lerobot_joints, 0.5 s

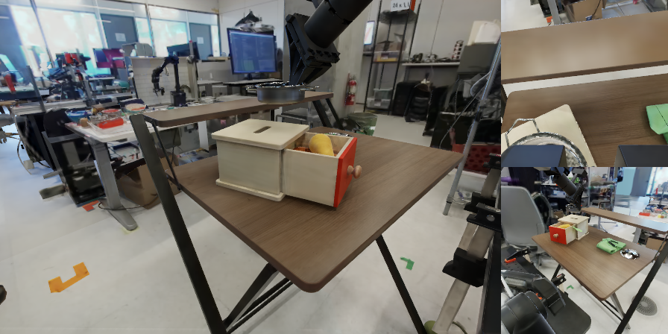R joints 16 133 121 -28 17 21, 594 140 186, 78 -7 -63, -16 -98 -9, 8. Camera 282 557 234, 68 -62 -39, -69 -72 -3
{"j1.pos": 16.4, "j2.pos": 133.3, "j3.pos": 120.9, "j4.pos": -28.4, "j5.pos": 16.5, "j6.pos": 20.7, "grip.pos": 11}

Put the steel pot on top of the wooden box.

{"j1.pos": 18.4, "j2.pos": 135.2, "j3.pos": 125.4, "j4.pos": -31.2, "j5.pos": 19.0, "j6.pos": 23.9, "grip.pos": 0}
